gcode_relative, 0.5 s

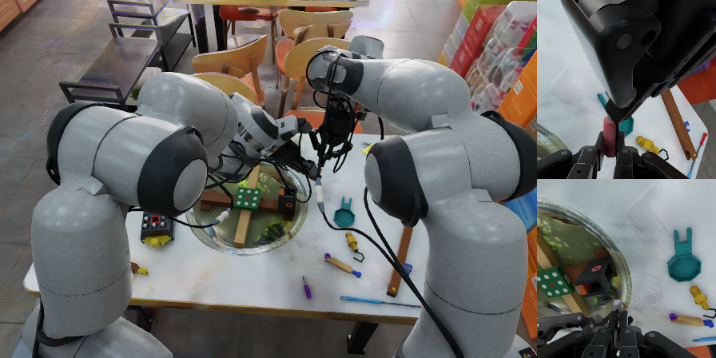R 575 -103 189, -31 21 -92, -37 -92 -9, 7. L 545 -86 155, -1 -70 -72, -63 -55 55, 16. Camera -120 -2 952, 63 5 -78, 8 -100 0

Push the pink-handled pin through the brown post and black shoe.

T1 G91 G1 X-0.3 Y0.7 Z0.0 A0.0 B0.0 C0.0 S22.7
T2 G91 G1 X-0.5 Y0.7 Z0.3 A-0.1 B0.2 C-0.2 S0.5
